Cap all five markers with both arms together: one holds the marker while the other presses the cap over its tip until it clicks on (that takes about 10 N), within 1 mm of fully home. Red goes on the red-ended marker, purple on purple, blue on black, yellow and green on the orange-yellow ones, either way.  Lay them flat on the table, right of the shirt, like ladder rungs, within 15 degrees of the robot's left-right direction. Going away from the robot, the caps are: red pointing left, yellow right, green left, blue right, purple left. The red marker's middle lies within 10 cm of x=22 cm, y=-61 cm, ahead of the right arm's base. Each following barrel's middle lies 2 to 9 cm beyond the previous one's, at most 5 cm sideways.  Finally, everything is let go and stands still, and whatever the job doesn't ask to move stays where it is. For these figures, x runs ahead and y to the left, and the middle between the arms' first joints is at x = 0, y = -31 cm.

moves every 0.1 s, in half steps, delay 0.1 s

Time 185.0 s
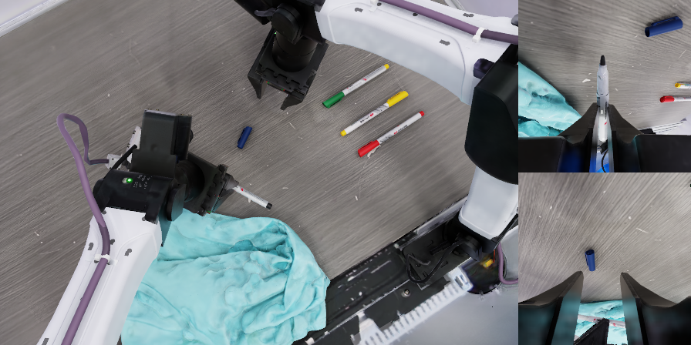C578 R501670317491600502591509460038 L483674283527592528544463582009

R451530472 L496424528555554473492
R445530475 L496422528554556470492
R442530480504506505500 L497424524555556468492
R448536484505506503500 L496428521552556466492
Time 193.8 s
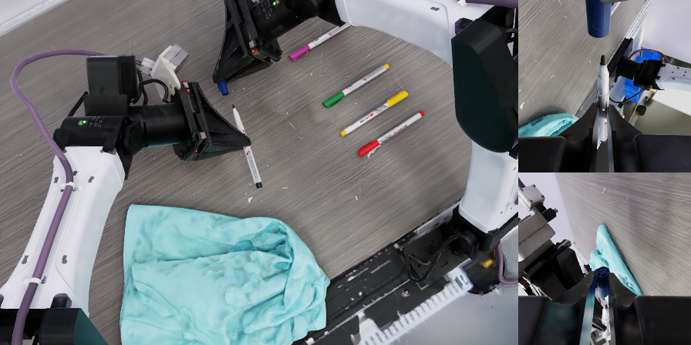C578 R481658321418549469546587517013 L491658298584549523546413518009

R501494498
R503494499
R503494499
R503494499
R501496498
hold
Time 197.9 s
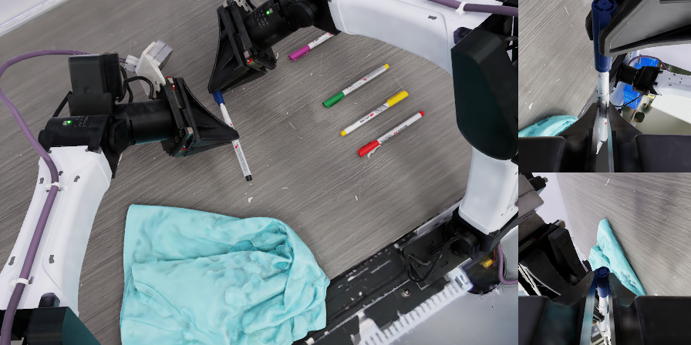C578 R479658317420549467546587519013 L486658300583549527545413519009

R501500506 L504498498
R501500506 L505498496
R501500506 L505498496
R500500504 L505498496
R500500504 L505498496
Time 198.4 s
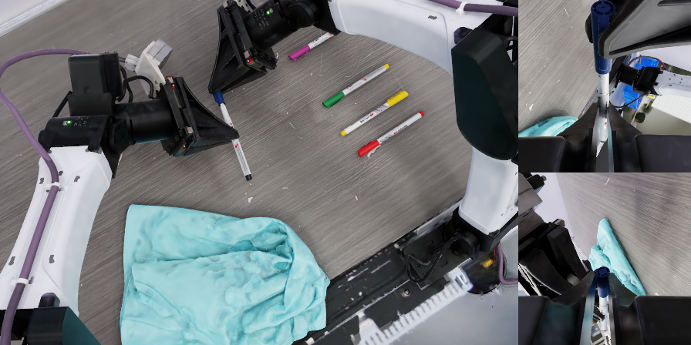C578 R479658317420550467546587519013 L486658300583549528545413519009

R500500504 L503498495
R500500504 L503498495
R500500504 L503498495
L502498497
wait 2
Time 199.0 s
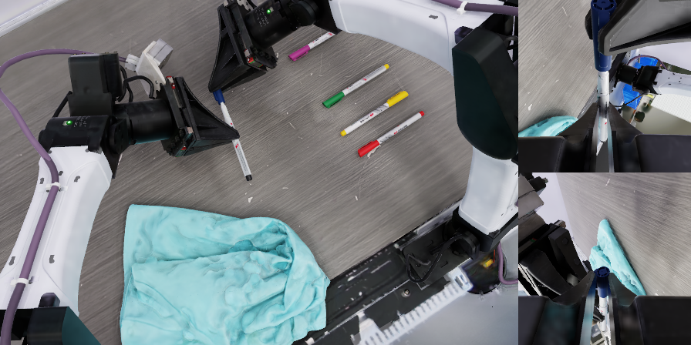C578 R479657317420549467546587519013 L486658300583548527544412518009

hold
R495502492500496500490 L494500501497498501492
R492502486500494500490 L489500503497496501492
R488502478500492500490 L484500507497494501492
R486502470497490501490 L479500508496492502492
R485502467497490501490 L472502511496490502492
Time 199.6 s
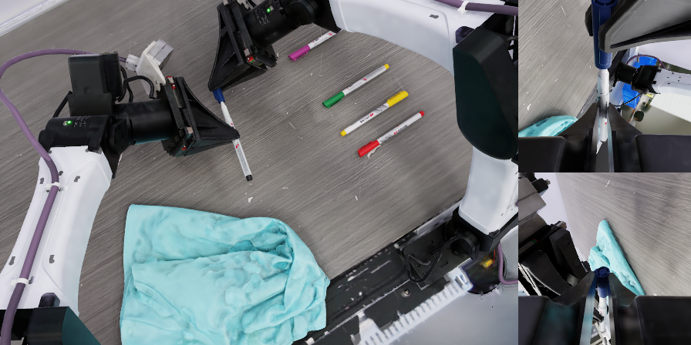C578 R479657318420550467546587520013 L486658300584547527544412519009

R482502461497488501490 L467502512498488503492
R485500460496488502490 L467504515497488505492
R487498464493488503490 L469506516499488506492
R497496451485486502490 L461506528504484512492
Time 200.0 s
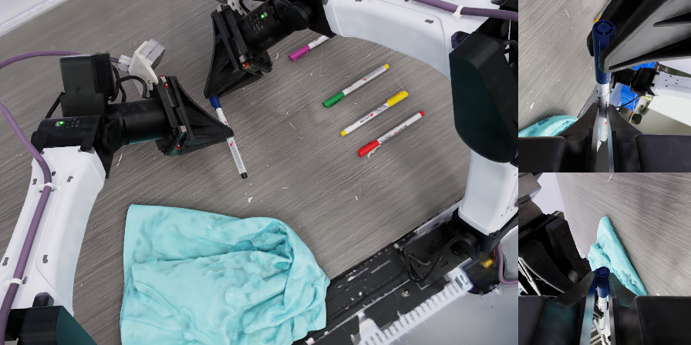C578 R478657315421550465545587521013 L484658300583547529543412520009

R500496432476480501490 L446506544513480517492
R506494414468478499490 L435504559520476522492
R513494407462476497490 L429500569525474525492
R518492400455476496490 L425498575529472530492
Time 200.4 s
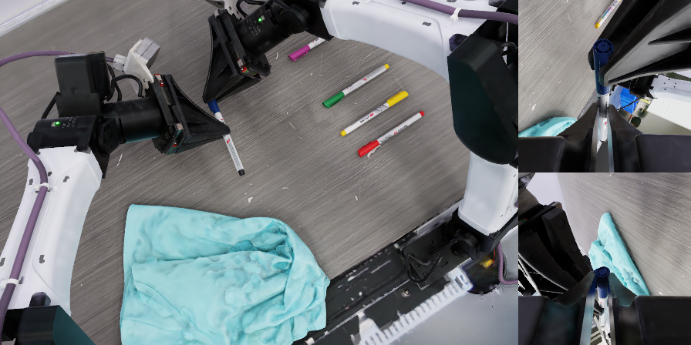C578 R477657313421550463545587521013 L482657301583547531543412521009

R521490391452474494490 L418496583533470530492
R521490391451474495490 L416496585533470530492
R522490389449474494490 L415494586535470531492
R521490391449474494490 L416494585533470530492
R521490391451474495490 L416494585533470530492
R514492417463480498490 L435498563523476524492
R509494437472484499490 L451502545516482520492
R505496451480486502490 L464504532509486515492
R503496450480486502490 L461504532509486515492
R504498463485490502490 L471504524507488511492
R504500474487492501490 L479504518504492509492
R503500483492494502490 L486504510502494508492
R502502489494496501490 L491504506501496506492
R500502493494498501490 L495502504500498504492
R499502497497498501490 L497502501
R499504502499500502490 L502502497496500502492
L502502497
R500504507 L505502496
R504504512499502502490 L506502494499502502492
R503504511 L506502494
R502504508 L503502495
R500504504 L500502496
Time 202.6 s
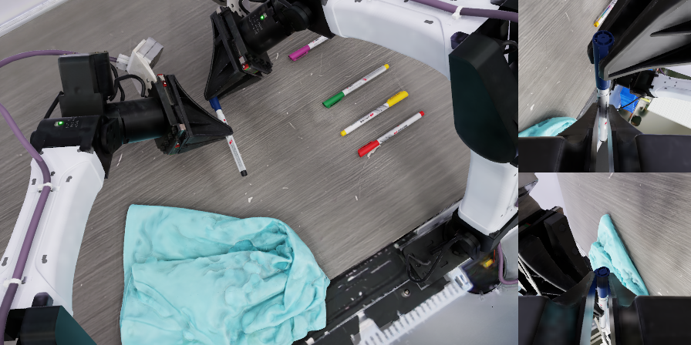C578 R478657315421550464545587521013 L484657301583547530543412520009

L499504497
L499502497
R498504499 L498504496
L499502497
R498504499 L499502497
L499502497
L497502498
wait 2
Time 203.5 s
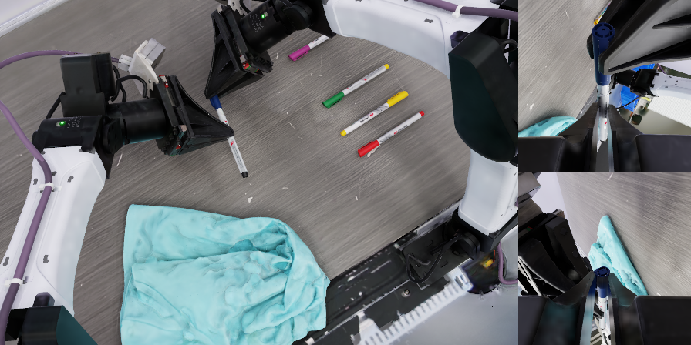C578 R478657315421549465545587521013 L484658301583548529543412520009

hold
hold
hold
R496500488500498500490 L491500506501496503492
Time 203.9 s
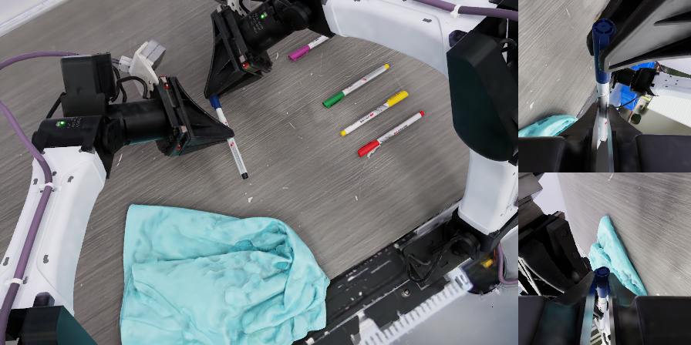C578 R478658315421549464545587521013 L484658300583548529543412521009

R490500478498494499490 L482500510501494503492
R492496471497492501490 L478502512500492504492
R492494467494490501490 L473504516500490507492
R499492445484486499490 L457502535509484513492
R505492423473480497490 L441502553517478518492
R512488406464478497490 L428496570526474523492
R523484399455478493490 L423490582534472526492
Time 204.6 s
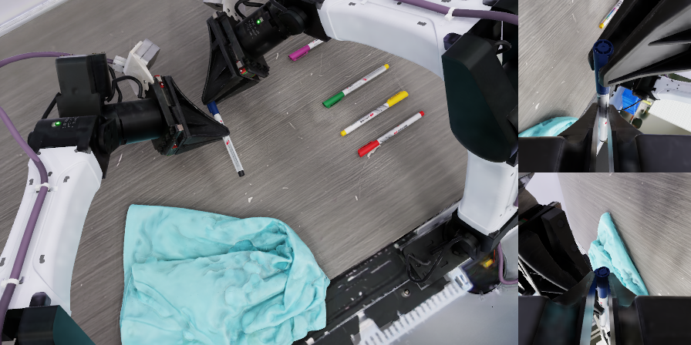C578 R477658313421549462544587521013 L482658301581549531544413522009

R528482388450476490490 L416486589537470528492
R531480378445474489490 L407484600542468531492
R531480378444474488490 L407484600542466531492
R532480376443474490490 L406482602542466531492
R533480379444474488490 L407482600542468531492
R532480381444474488490 L408482598542468531492
R527482397451478491490 L422486583534472526492
R521484414460482492490 L436488568527476521492
R516486430468484494490 L449492555520482517492
R512488446478488498490 L460496541516486512492
R510490461482492498490 L474494531511490509492
R509492475487496499490 L482494522508492505492
R509492482489498498490 L488494516505496503492
R508494491492500497490 L494494510503496502492
R506494494495500497490 L499494506502498501492
R506494499497502498490 L501494503501500498492
R504496505499504497490 L506494499499502497492
R505496508 L509494496
R506496513501506498490 L512494496
R508496517501506498490 L513494494499504497492
R508496517501506498490 L513494494
R508496517501506498490 L513494494
R508496517501506498490 L511494493
R507496516501506498490 L511494493
R507496516501506498490 L511494493
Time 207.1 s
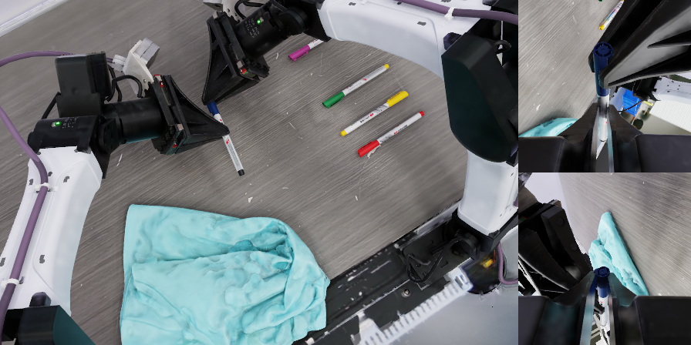C578 R477658313421548462543588521013 L482658302581549531545413521009

R505496515501506498490 L509494494
R503496514501506498490 L509496494
R501496513503506499490 L506496494
R501496513503506499490 L506496494
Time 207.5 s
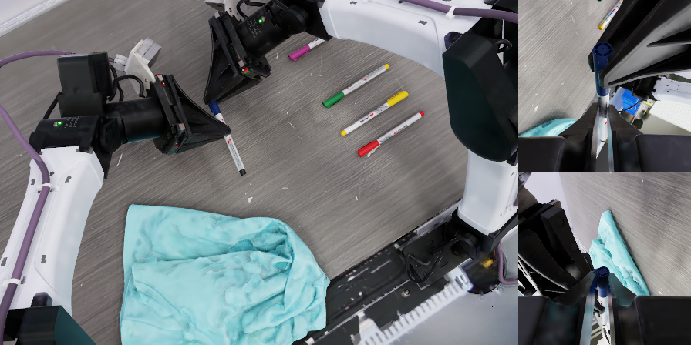C578 R478658313421548461544588520013 L483658302581549531545413521009

R501496513504506498490 L506496494
R501498513504506498490 L506496494499502497517
R501496513504506498490 L504496493499502497517
R501496513504506498490 L504496493499502497515
R495494497 L501494498
R500494486 L495492504
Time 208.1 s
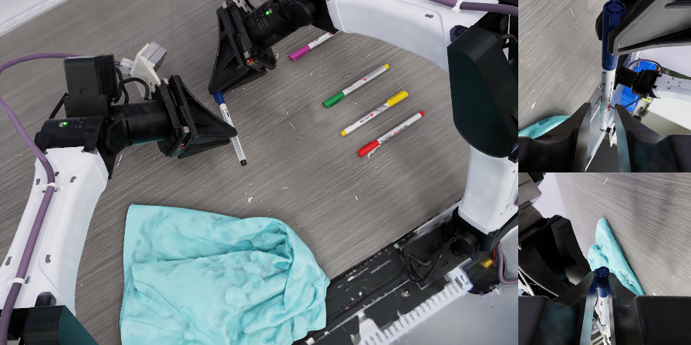C578 R479659318420550466546587519013 L485659300582549528544413523025

R511496490500498500490 L494492506
R534502502504508493490 L494492506
R551506508506518487490 L496494507
R570512520507530478490 L496496507
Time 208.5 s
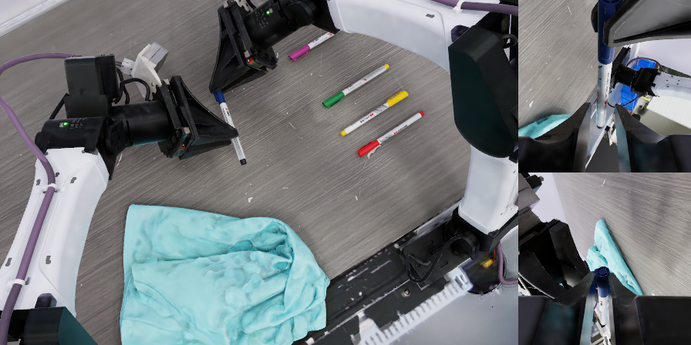C578 R481659318420551468548586519013 L485658300583549528544413522025

R576514529509538475490 L496498507
R573520531506542471490 L494500506
R572528528505544470490 L495500504
R571532530501544468490 L495500504
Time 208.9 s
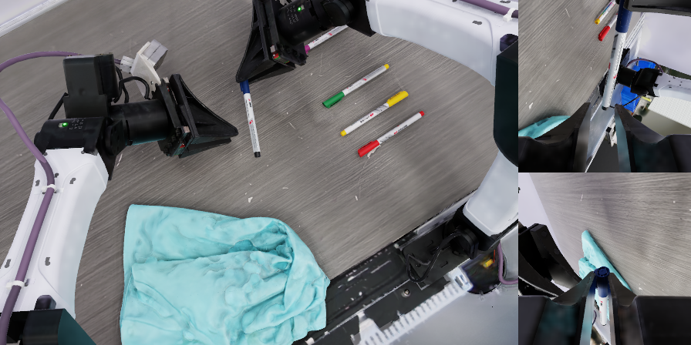C578 R491660323422561485560579513013 L485658300583548529544413521025

R573534531500546467490 L496502502
R574532532498546466490
R577534527493546465490
R580536524490546463490
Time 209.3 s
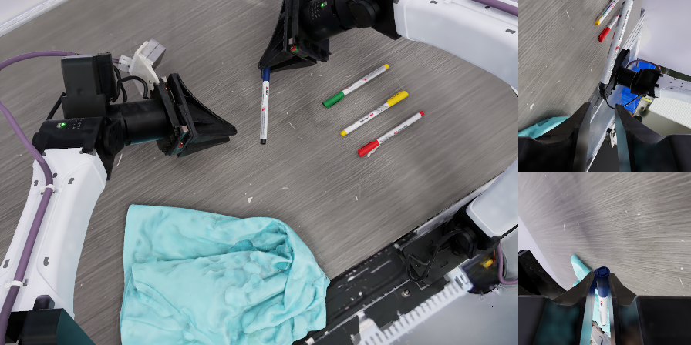C578 R501662330431572506572569498013 L484658301582548530544412520025

R583540519487548464490
R585542515484548462490
R587542512481548462490
R587540512480548464490
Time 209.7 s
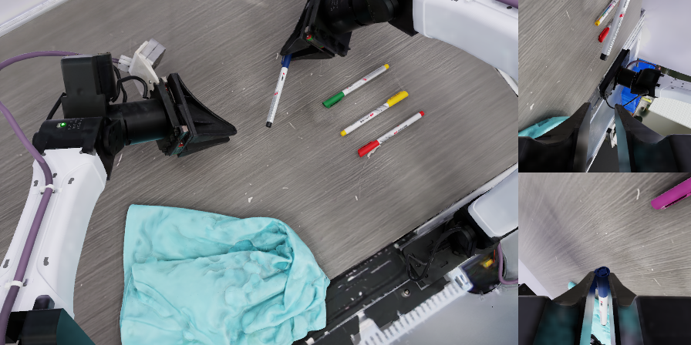C578 R511665337445581519579558479013 L484658301582548530544412520025

R589538513479548466490
R586534514477548465490
R585532515476548466490
R583530519475546468490
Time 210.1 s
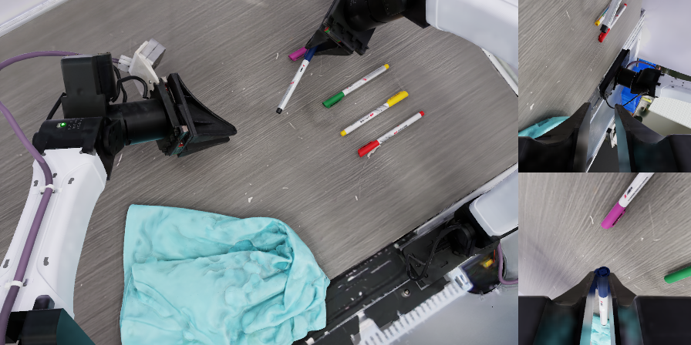C578 R520668340459588523579547460013 L484658301582548530544412520025

R582534520473546467490
R583546514468548468490
R585550508464548468490
R583556503461546468490 L485492493497500501505
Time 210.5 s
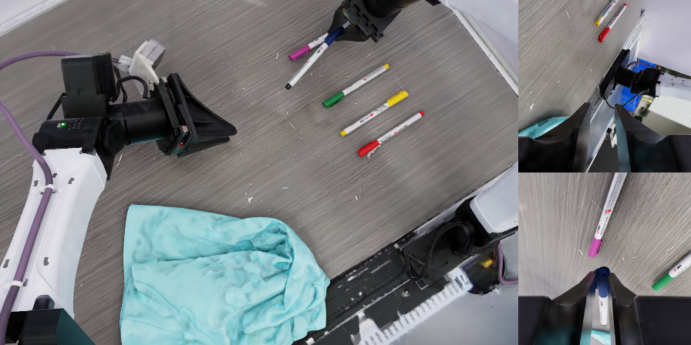C578 R530670348474593524571536440013 L484658301582548530544412520025

R579558498460542470490 L474486489497500501505
R560552488465530476490 L474484489
R546554475466522479490 L472472487502502501500
R535552467469514481490 L480462487506504501500
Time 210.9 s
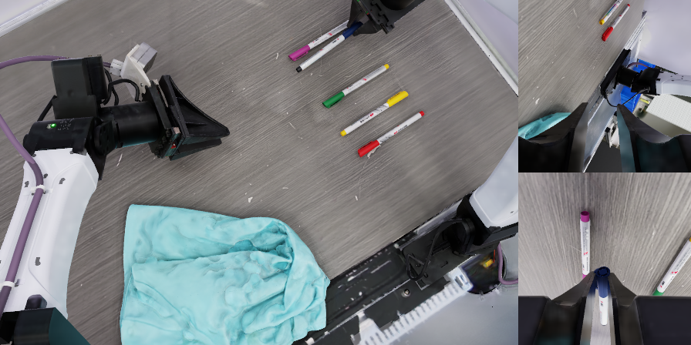C578 R540676352488598516560520422013 L480658299582549530544413524029

R529552469470510484490 L484452488509506501500
R529550469472508485490 L486448492512504500500
R528542470475508487490 L490452496510504499500
R522536472478504486490 L495456497510504499500
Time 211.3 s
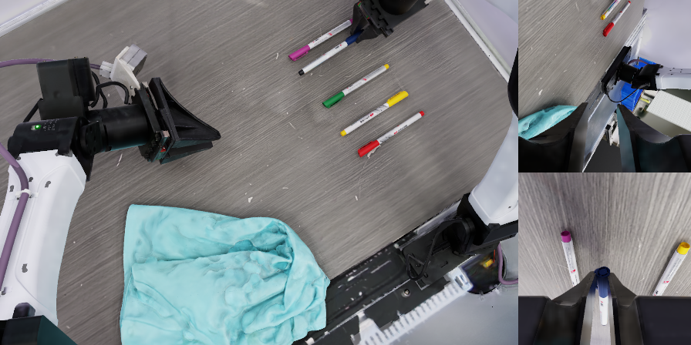C578 R542681352491599510557513419013 L478656298582549530544413523029

R518532471480502487490 L499458497510504499500
R516532470480502490490 L499458497509504501500
R516536467479502489490 L498454499512504500500
R515536465479500489490 L498452499512504500500
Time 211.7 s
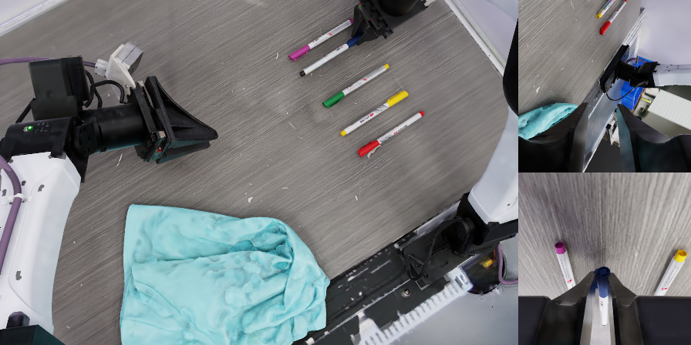C578 R542683352493599507556510418013 L477653297582549530544413521029

R515532465480500490490 L499458502512502500500
R516526467482500491490 L499464502509502501500
R515518469485500490490 L499470502507502500500
R515518469485500490490 L501474503507502500500
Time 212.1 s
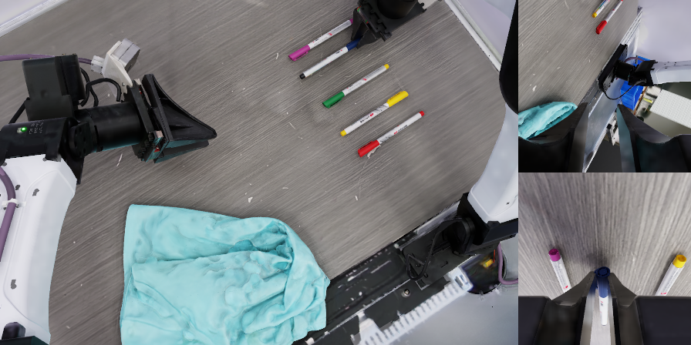C578 R542685351493600505556508418013 L477651297582548531544412519029

R515518469485500490490 L501476503506502501500
R515518469485500490490 L501476503504502500500
R513518472486500492490 L501478503504502500500
R509516478487500494490 L500482500
R505510484492500497490 L501490498
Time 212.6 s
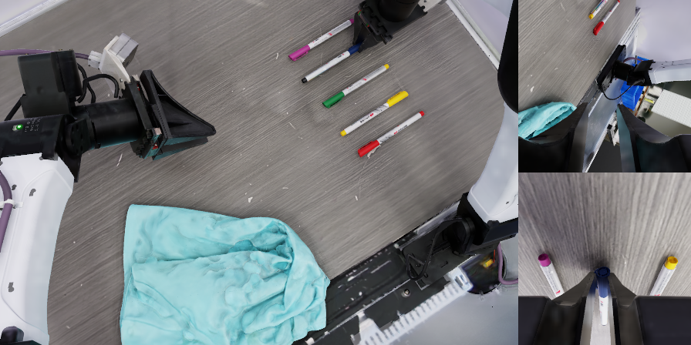C578 R544686350496600501556503417013 L477648298582548532545412517029

R501504491
hold
L500504500
L500504500
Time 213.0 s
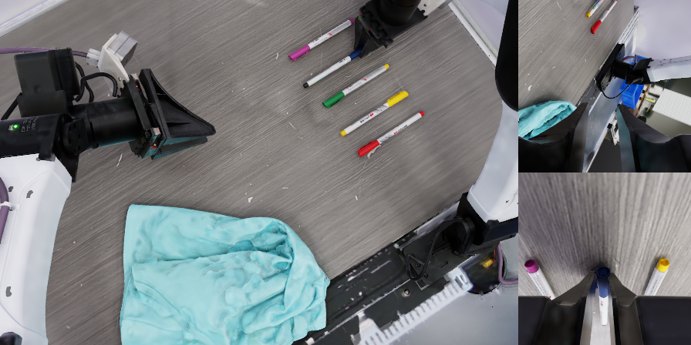C578 R544687348497600499556500417013 L477647297582548532545412516029

L500504500
L500504500
L500504500
L500504500
L500504500
L500504500
L500504500
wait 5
R500496500500500500520
R500496500500500500520
R500496500500500500518
hold
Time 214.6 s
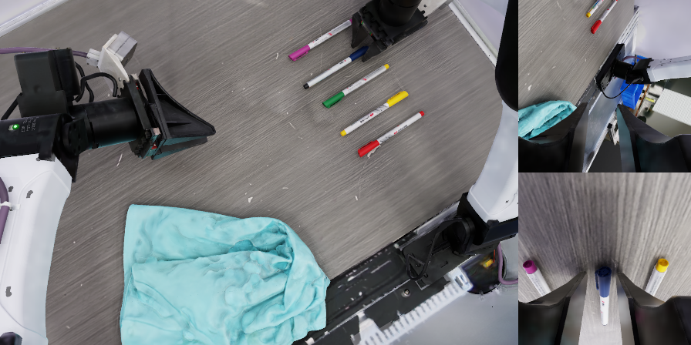C578 R544688348497600498556500417031 L477647297582548532545412516029

R495474508508500503500
R493450515516500505500
R479426522522500507500 L500504500500500500540
R464410527528500508500 L500504500500500500540
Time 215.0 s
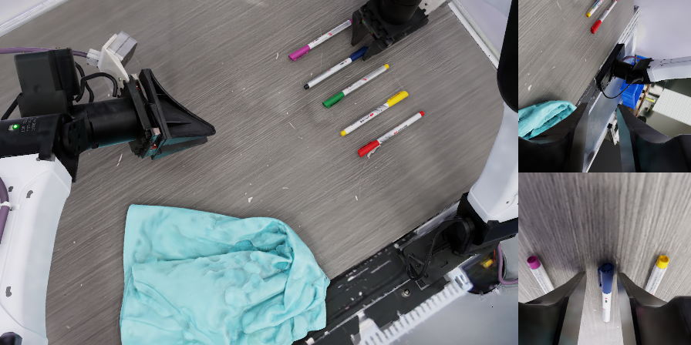C578 R544683349496600503556505417032 L477647297582548532545412516040

R461420525525500506500 L500504500500500500540
R453430527522498507500 L500502500500500500521
R454440528518500504500 L500502500500500500516
R459446528517502503500 L500502500500500500507
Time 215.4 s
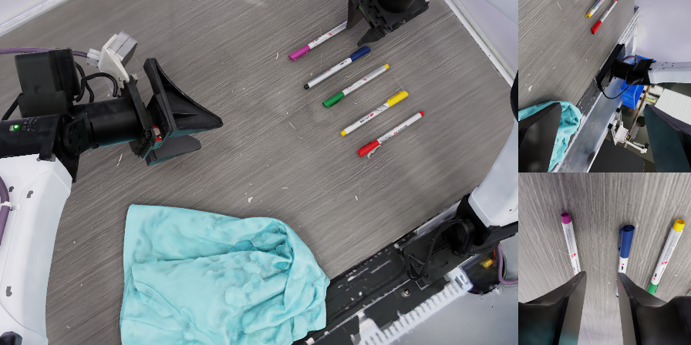C578 R538674351492599512556514419032 L477647297582548532545412516087

R464448527517502503500
R475456525513502501500
R481458523513502501540
R483462523513502501540
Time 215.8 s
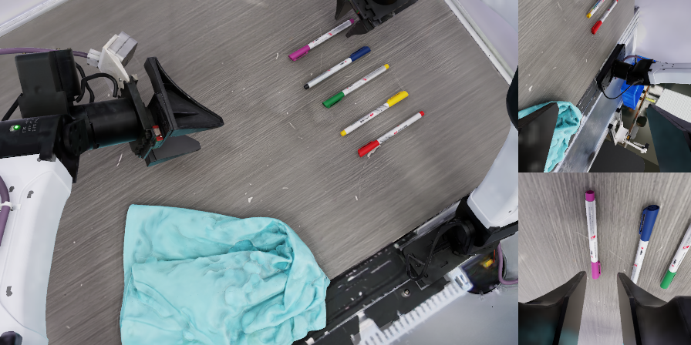C578 R534670352491598515556518419042 L477648297582548532545412516087

R483464520512500500540
R481464519512500500518
R481460523513500501514
R482464522513502501505
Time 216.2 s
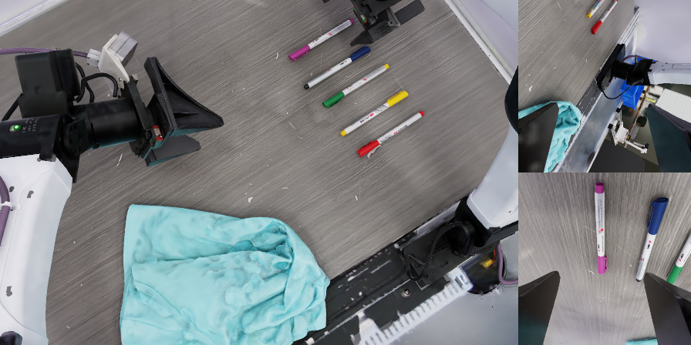C578 R532668353490598517556519419085 L477648297582547532545412516087

R486466519512502500500
R488470519512500500500
R491470518512500500500
R494474517510500499500
